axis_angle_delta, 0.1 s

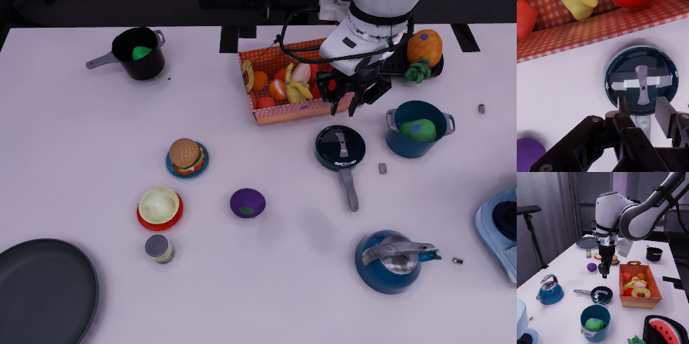R 641 35 146, 2 -3 -100, 5 100 -3, 32. Camera 1074 -137 721, -45 0 -89, 1 100 0

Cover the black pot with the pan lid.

position: 1.7 1.8 -1.6; rotation: 0.29 0.29 0.91 4.9
